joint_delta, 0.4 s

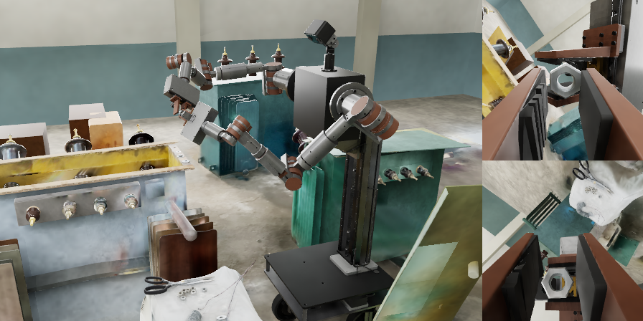R joints -6 73 41 -62 79 71 118, 613 -2 534, 32 71 -63, -81 -14 -57, 20. L joints -128 -108 89 -98 -55 65 -12, 600 30 533, 33 -94 12, -56 -10 82, 18. Camera 986 1739 978, -32 -88 -34, -94 34 0

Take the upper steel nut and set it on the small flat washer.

R500500500500500500500496 L500500500499500500496538
